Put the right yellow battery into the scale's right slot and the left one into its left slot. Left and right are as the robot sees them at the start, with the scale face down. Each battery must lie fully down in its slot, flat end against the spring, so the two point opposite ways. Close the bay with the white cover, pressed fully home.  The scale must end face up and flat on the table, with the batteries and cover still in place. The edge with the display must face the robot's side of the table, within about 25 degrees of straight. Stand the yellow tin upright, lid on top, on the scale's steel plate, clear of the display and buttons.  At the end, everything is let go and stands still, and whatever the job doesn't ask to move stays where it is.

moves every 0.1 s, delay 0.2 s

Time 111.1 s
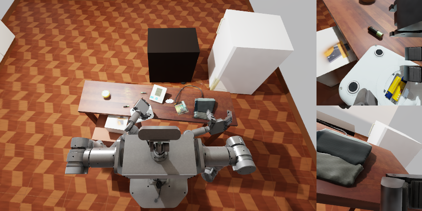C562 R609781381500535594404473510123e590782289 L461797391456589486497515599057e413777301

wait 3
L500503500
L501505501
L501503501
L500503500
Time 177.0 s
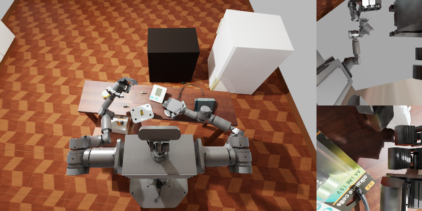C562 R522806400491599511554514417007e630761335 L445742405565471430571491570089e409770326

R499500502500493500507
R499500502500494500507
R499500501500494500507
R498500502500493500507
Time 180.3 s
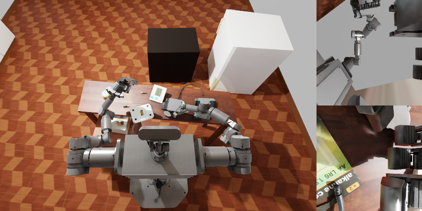C562 R521808401489599508573514433007e624757343 L445742405565471430571491570089e409770326

R500503500500500500507
R500500500500500500507
R500500500500500500507
R500502500500500500507
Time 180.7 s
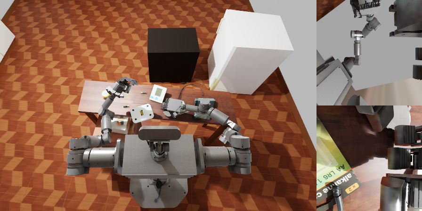C562 R520808401489599508573514433007e623758342 L445742405565471430571491570089e409770326

R500500500500500500507
R500499500500500500512
R500498500500500500512
R500496500500500500516
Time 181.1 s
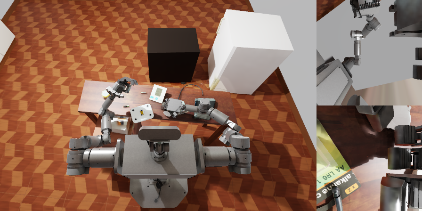C562 R520808400489599508573514433008e623758342 L445742405565471430571491570089e409770326

R500494500500500500513
R500490500500500500505
R501487501
R503476496500508500500
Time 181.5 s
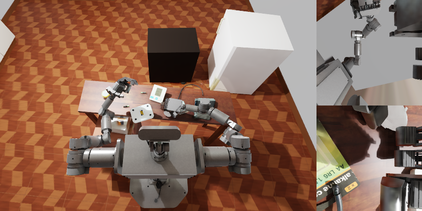C562 R520807400489599508573514433023e625757343 L445742405565471430571491570089e409770326

R504466491501516501500
R503480494501510501500e517497493
R503498498
hold
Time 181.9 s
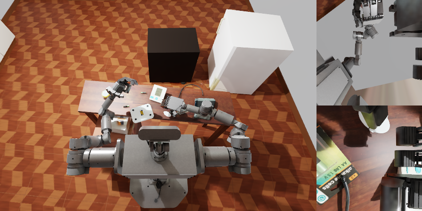C562 R521796398489599510564515425023e633753342 L445742405565471430571491570089e409770326

hold
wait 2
R500494500
R500488500
R501486498500508501500
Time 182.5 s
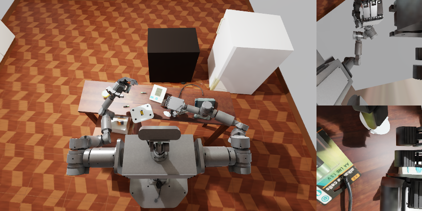C562 R521795398489599510563514424023e634753342 L445742405565471430571491570089e409770326

R502485496501516501500
R501493496500510500500
hold
hold
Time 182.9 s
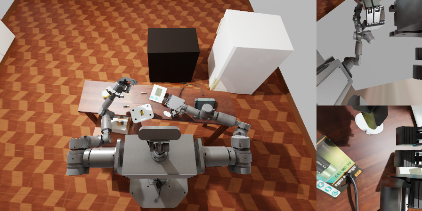C562 R522789397489599512553516417023e636752341 L445742405565471430571491570089e409770326

hold
R498501500e498504498
R493504501501502501500e492511495
R485507500502505503500e484519492
R480510502504507502500e476527487
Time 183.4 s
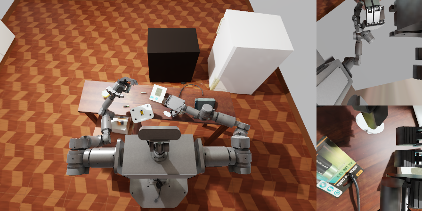C562 R521790397489599512551516415023e633755340 L445742405565471430571491570089e409770326

R476510503504509503500e468533481
R473508502503512505500e461535475
R476505503504516505500e456535469
R481503502503519505500e452532462
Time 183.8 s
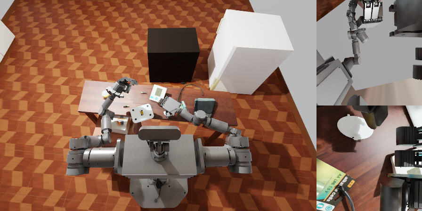C562 R512794398487597519540522411023e623765333 L445742405565471430571491570089e409770326

R487501502501521505500e448528457
R495500502500523505500e447521454
R505499501499525504500e448513454
R514499500498526503500e450506455
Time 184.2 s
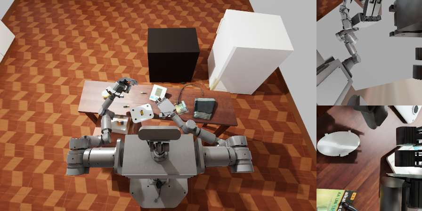C562 R506795399487596526505527404023e600778314 L445742405565471430571491570089e409770326

R520501497496525503500e453500458
R523502494496524502500e458495463
R525502493496521500500e464492470
R523502492496517500500e472491477
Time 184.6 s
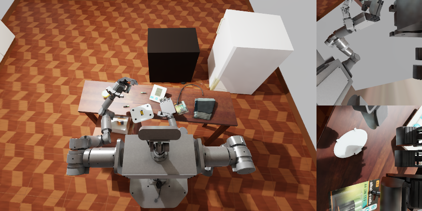C562 R513796399494596526472523407023e583780298 L445742405565471430571491570089e409770326

R518502493496513500500e479492484
R511501496498508500500e487495491
R503500499e495498497
hold
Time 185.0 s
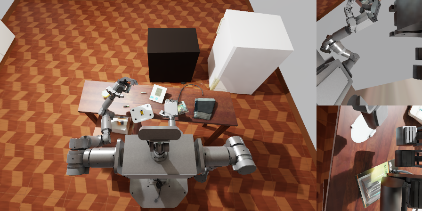C562 R522796396500598522450519415023e572777288 L445742405565471430571491570089e409770326

hold
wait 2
R501509502e503501502
R504526506500499500500e509503507
R506528507e510504508
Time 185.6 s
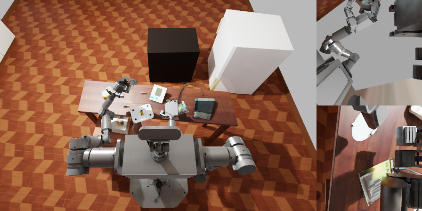C562 R522798397499598521450518415023e572777288 L445742405565471430571491570089e409770326

R504513504e505502504
R501502501
hold
hold
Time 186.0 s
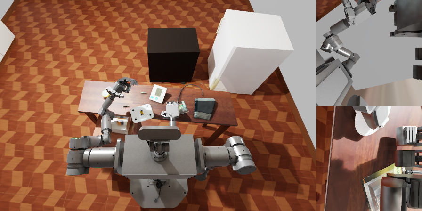C562 R524806398500598521450518415023e574778290 L445742405565471430571491570089e409770326

hold
R500501500
R500502500
R499502501
R499502500
R499502500
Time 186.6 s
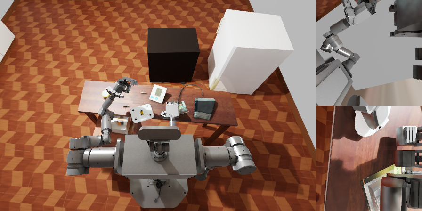C562 R523806398500598521451518415023e574778290 L445742405565471430571491570089e409770326

R500502500
R500502500
R500503500
R500503500
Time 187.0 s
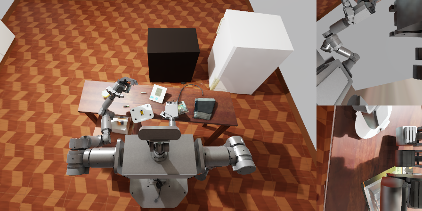C562 R523807398500598521451518415023e574778291 L445742405565471430571491570089e409770326

R500502500
R500502500
R500503500
R500500500
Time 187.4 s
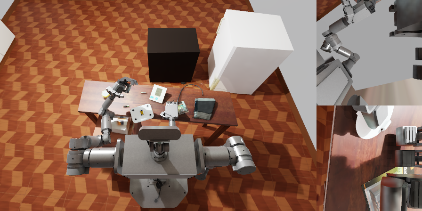C562 R523808399499598522451518415023e574778291 L445742405565471430571491570089e409770326

R500500500
hold
hold
R500502500500500500492
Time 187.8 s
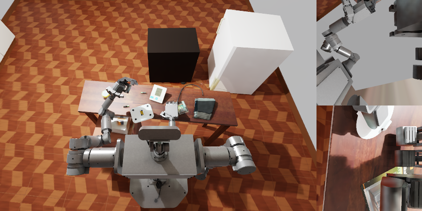C562 R523808399500598522451519415023e574778291 L445742405565471430571491570089e409770326

R500503500500500500492
R500502500
R500501500
R500502500500500500495
R500503500500500500495
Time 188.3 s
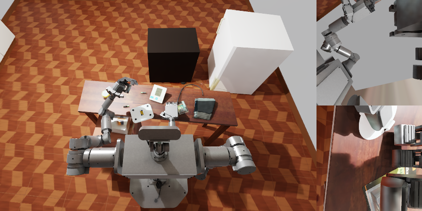C562 R523809399500598521451518415014e574778292 L445742405565471430571491570089e409770326

R500503500
R500502500
R500502500
hold
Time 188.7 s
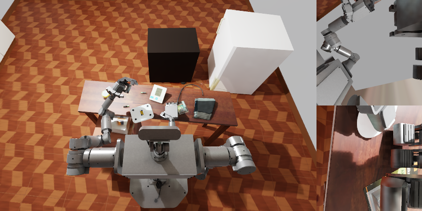C562 R523809399500598521451518415008e574778292 L445742405565471430571491570089e409770326

hold
hold
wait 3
R500500500500500500491
R500500500500500500491
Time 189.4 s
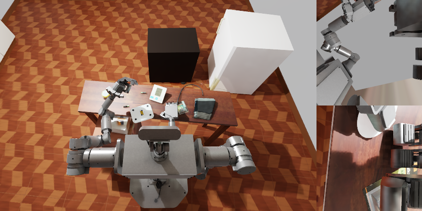C562 R523809399499598522451519415008e574778292 L445742405565471430571491570089e409770326

hold
hold
hold
hold
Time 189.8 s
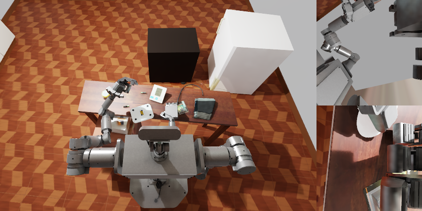C562 R523810399499598522451518415000e574778292 L445742405565471430571491570089e409770326

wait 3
R500496500
R500492500
R500488500
R500485500
R495485501503493500500
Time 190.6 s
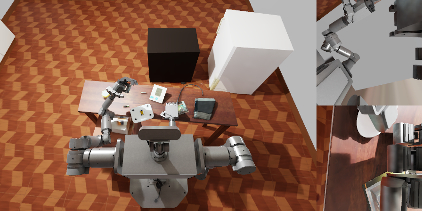C562 R524807399500598521450519415000e575778291 L445742405565471430571491570089e409770326

R491485501507486499500
R495492500505491499500
Re501500495
Re496499494
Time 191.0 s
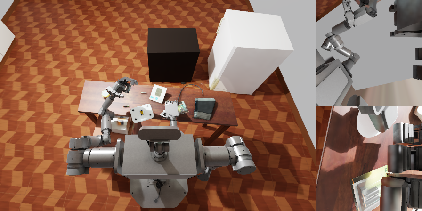C562 R522802399498596527460524411000e579779290 L445742405565471430571491570089e409770326

hold
hold
hold
R499500501500499500500e500500500
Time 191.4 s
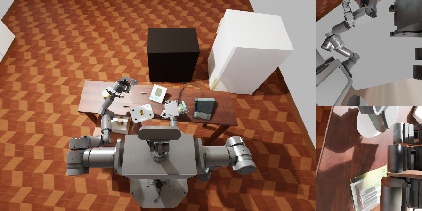C562 R521801399498596527461525411000e579779290 L445742405565471430571491570089e409770326

R494499504500496499500e501500504
R487497508501493498500e502500509
R482495511502491498500e502500514
R477494514503488497500e503500518
R472493516504485497500e504499522
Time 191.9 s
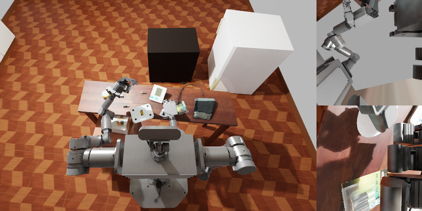C562 R517800401497596528468526409000e579779292 L445742405565471430571491570089e409770326

R470490516504483497500e505498526
R468487516504482496500e505497528
R467485515505481496500e504495531
R467482514506480497500e506493533
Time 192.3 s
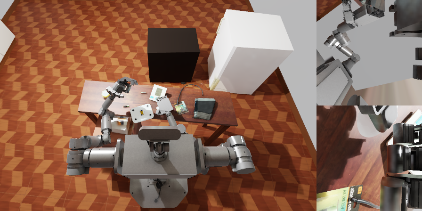C562 R503796408495594533495533406000e581778304 L445742405565471430571491570089e409770326

R468479512507479497500e506491534
R471476510507478497500e506488534
R473472507507478497500e506486535
R476468504508479499500e506484534
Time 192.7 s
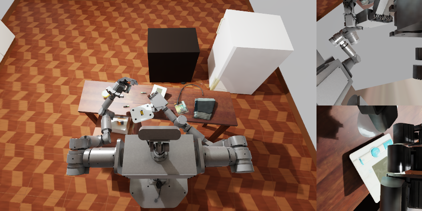C562 R489788413488591540526542413000e583774318 L445742405565471430571491570089e409770326

R480464501509479499500e503483529
R482460497508479501500e505480531
R488458497510481500500e506479531
R491456494509481502500e506478529
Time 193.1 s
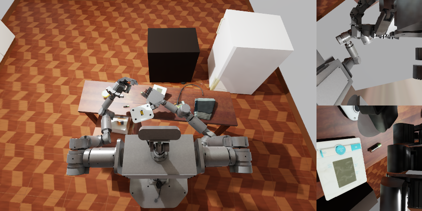C562 R481775413477586544549550429000e585768331 L445742405565471430571491570089e409770326

R494455491509482502500e505477526
R498455489509483503500e505478523
R501456489509485503500e505478521
R503459488508487503500e505479518
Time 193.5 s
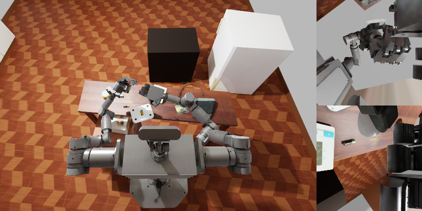C562 R477754409459578548566561456000e587758344 L445742405565471430571491570089e409770326

R504462489508488503500e503481515
R504468490507490503500e502483512
R504473491506492503500e502487509
R504481492504494502500e502490507
